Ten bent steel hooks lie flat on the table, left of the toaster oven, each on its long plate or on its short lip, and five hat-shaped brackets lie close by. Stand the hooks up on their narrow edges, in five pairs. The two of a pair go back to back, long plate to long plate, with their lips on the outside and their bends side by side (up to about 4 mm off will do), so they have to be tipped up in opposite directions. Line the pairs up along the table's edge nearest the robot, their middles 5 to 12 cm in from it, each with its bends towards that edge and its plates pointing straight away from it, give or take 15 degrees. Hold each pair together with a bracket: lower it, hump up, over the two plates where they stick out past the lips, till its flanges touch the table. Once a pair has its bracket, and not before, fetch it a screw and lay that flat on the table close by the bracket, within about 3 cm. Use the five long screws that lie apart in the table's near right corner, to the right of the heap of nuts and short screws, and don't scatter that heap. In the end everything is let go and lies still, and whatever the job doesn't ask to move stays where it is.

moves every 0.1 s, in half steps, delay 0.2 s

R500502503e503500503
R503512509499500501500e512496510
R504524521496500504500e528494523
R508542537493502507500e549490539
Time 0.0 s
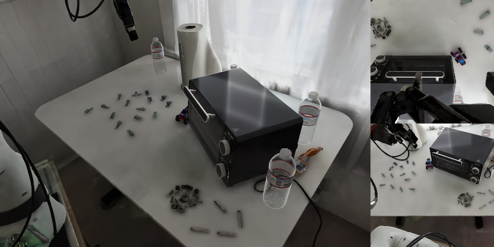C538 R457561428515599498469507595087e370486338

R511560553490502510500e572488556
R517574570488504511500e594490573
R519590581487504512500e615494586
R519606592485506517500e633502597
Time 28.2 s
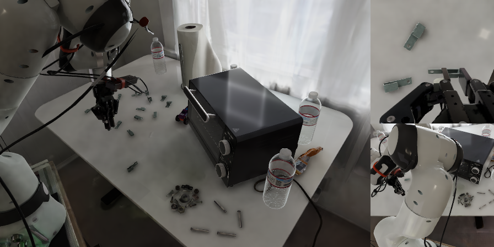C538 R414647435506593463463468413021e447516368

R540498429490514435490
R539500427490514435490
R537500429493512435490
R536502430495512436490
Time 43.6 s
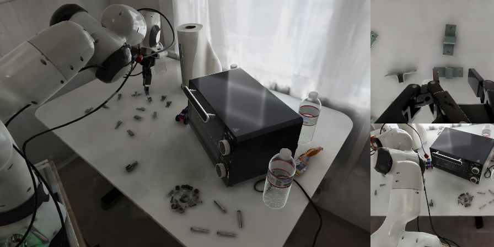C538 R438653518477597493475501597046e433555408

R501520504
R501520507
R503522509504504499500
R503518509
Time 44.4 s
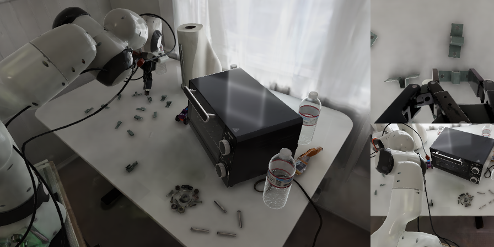C538 R438658516476597492476502597046e434557408

R503502511
R503504509
R501504504
hold
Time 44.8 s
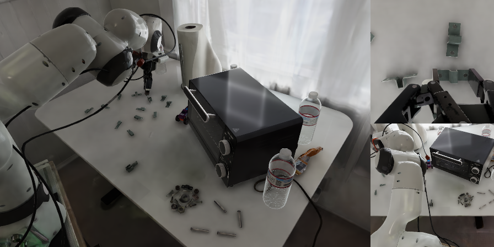C538 R438657517476597494477501597046e434557408

hold
hold
hold
hold
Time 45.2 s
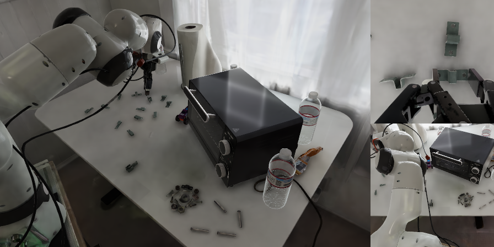C538 R438658517476597494478500597046e434558408

R501500499500498497460
R501500499500498497460
R501500499499498499460
R501498499499500499466
R503498500499500499475
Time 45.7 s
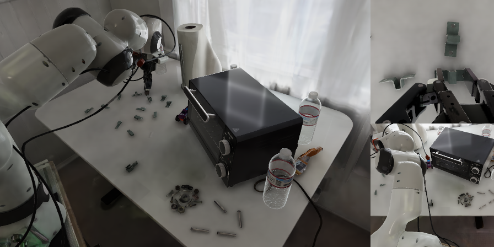C538 R438658517476597494477500597030e434558408

R503498500499500499484
R503498500500500500490
R501498499500500500490
R501498499500500500490
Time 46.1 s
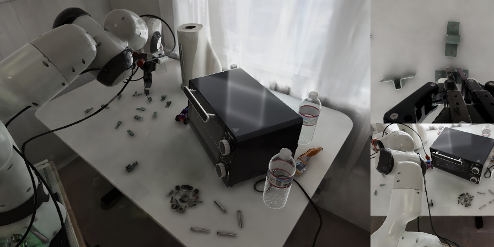C538 R438658517477597494477500597011e434557408

R501498499
R501498499
R501498499
R501498499
R500496500
hold
R500498500
hold
R500494500
R500488500
R500470489
R499454479500496500490
R498448449499492501490
R495446422499490501490
R494452409499488501490
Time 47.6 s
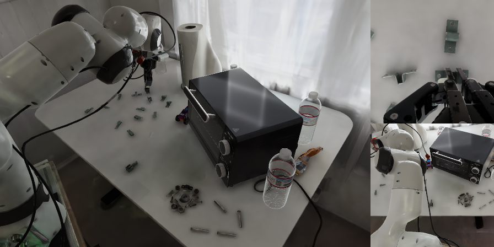C538 R439654517478597495477500597011e436553406

R493464397500486500490
R490474391501484501490
R487482388503482500490
R485486415503484500490
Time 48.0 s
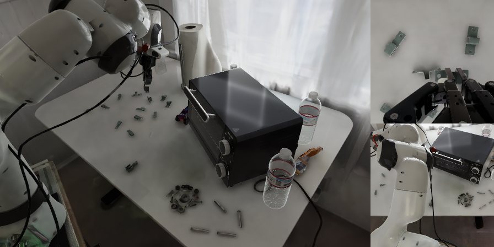C538 R441649506478597492473502596011e441544399

R487484416504482499490
R487482416506480500490
R488480409506478500490
R490480429506480500490
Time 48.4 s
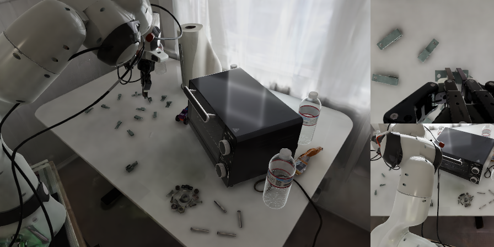C538 R440648493478597490469503595011e446535390

R493480426508480500490
R493478423508480500490
R492478414508478500490
R493480435508480500490
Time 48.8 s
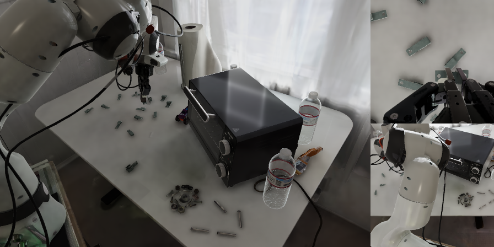C538 R440647481479597488463504593011e448528382

R495480433507480499490
R495480431507480499490
R492478422508478500490
R494478442508480500490
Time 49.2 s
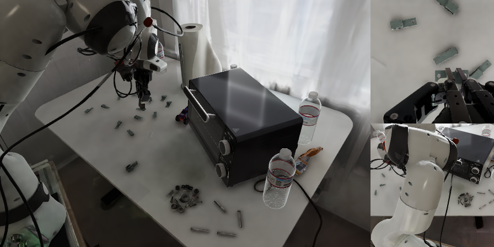C538 R441647468479597486458504591011e449522374

R497478439510480499490
R499480435510480499490
R498482425510478499490
R499482446509480497490
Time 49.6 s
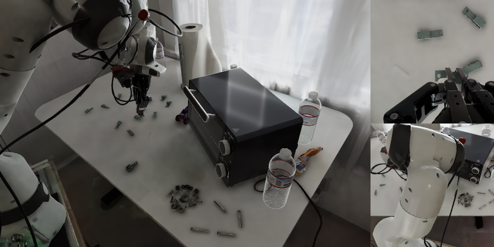C538 R440647456479597485453503588011e448517366

R501482443509480497490
R500482442509478497490e482462446
R500482431509478497490e478460439
R503482451510480499490
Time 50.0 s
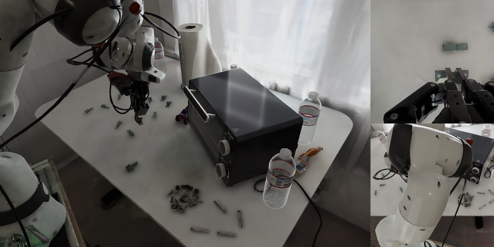C538 R440647443480596483447504585011e447512358

R504484446510480499490
R504486444511480497490
R504486435511478497490
R505486453510480496490
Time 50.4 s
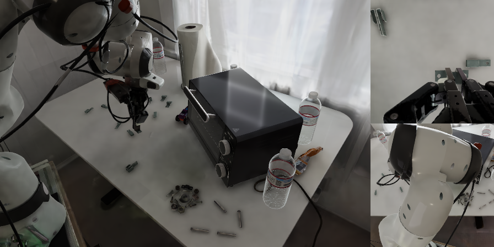C538 R440647432480596482443503582011e446509352

R508486451510480496490
R508488448510478496490
R510488438510476496490
R511488456510480496490
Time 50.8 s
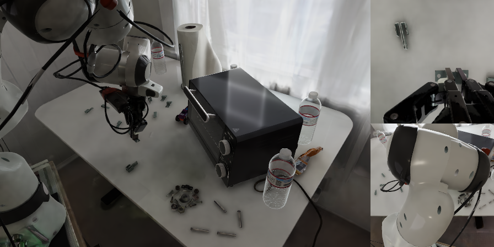C538 R440648421480596481438503579011e443505345

R512492455510480496490
R514496462510480496490
R515498464510480496490
R515498469510480496490
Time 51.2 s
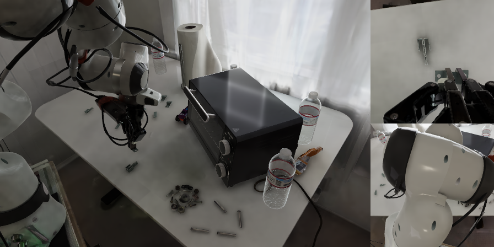C538 R439649408481596480434502575011e439502339

R516496479510482496490
R516492496511484495490
R517492506511486495490
R518494510510486493490
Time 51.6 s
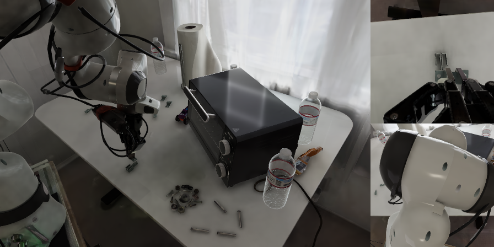C538 R439651400481596479431502572011e437501336

R520496512510486493490
R520498512510486496490
R520500512510488496490
R521500513510488496490
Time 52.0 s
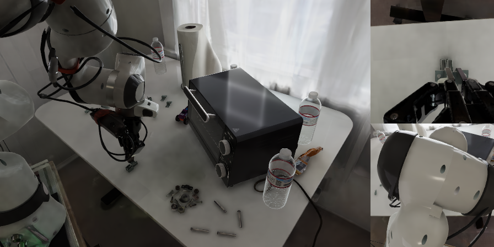C538 R439652397482596479429502571011e436500335

R521500519510490496490
R521500525510490496490
R522496529511490497490
R519494532511490497490
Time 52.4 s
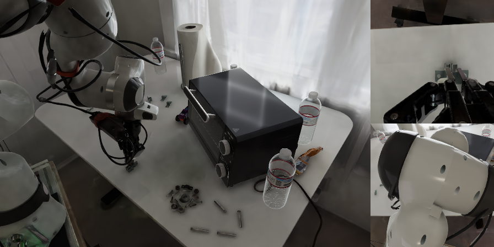C538 R439653395482596478429503570011e436500335

R518494533511490497490
R518494533510490496490
R518494533510490496490
R516494529509490497490
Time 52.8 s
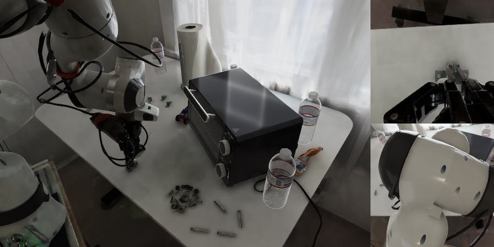C538 R439653395482596479429502570011e436500335

R515494522506494497490
R511494514
R507496507
R503498503
